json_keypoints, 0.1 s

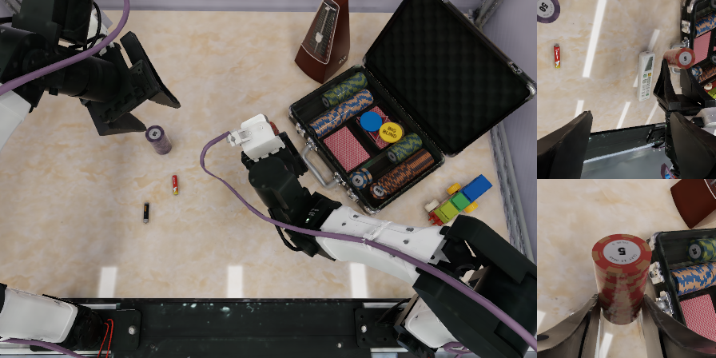R 336 -56 93, 91 16 -38, 30 -88 36, 38. L 340 145 240, 34 -36 -87, 33 -82 47, 70. Camera 45 -30 779, 31 -1 -95, -1 -100 1
{"right": {"points": [226.9, -74.7, 138.7, 327.4, -30.0, 82.6, 345.0, -81.3, 103.4]}, "left": {"points": [298.4, 188.1, 344.0, 354.4, 108.2, 260.9, 325.1, 182.1, 218.8]}}

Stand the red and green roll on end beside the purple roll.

{"right": {"points": [242.8, -41.9, 144.0, 349.7, 8.7, 121.6, 357.4, -7.4, 130.5]}, "left": {"points": [336.0, 153.0, 325.5, 368.1, 63.7, 239.4, 332.0, 135.3, 198.6]}}
